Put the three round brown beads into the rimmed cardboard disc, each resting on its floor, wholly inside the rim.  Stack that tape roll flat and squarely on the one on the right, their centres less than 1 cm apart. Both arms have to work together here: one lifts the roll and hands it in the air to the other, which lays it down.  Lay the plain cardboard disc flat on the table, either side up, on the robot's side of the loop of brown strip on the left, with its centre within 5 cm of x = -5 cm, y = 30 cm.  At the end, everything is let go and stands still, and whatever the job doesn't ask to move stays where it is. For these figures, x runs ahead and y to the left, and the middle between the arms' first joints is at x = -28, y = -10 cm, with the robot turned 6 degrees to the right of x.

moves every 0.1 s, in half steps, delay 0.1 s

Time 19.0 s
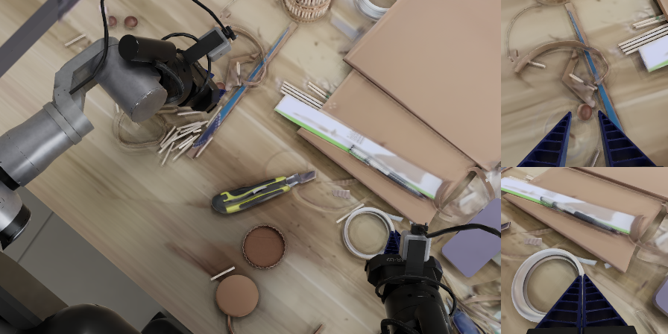C576 R566751278503562579600500497004e556685161 L485749349547582533558500419038e410678280

L503510500
L500508500
L500510500
L500512500
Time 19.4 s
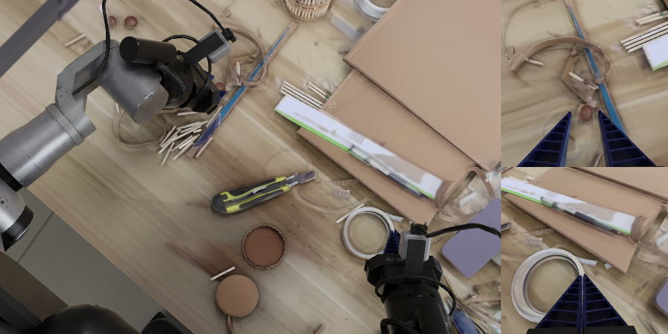C576 R565751278502562579600500497004e557685161 L485751349547582533558499419038e411678280

L500512500
L500512500
L500508500
R500500500500500500517 L500504500501502502475
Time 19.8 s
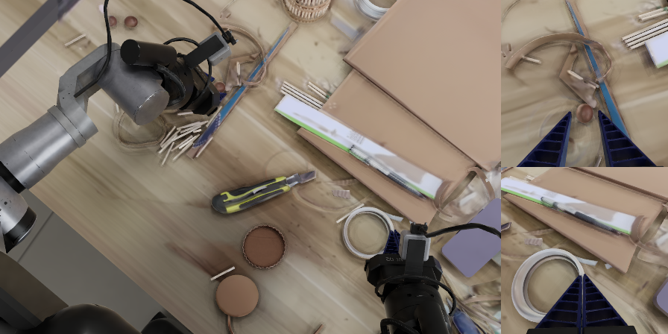C576 R565751278502562579600500497004e557685161 L485753349547582533558499419038e411679279

R500500500500500500517 L503500500501502502475
R500500500500500500512 L501500502500500500487
L500500500500500500492
L500502500500500500492
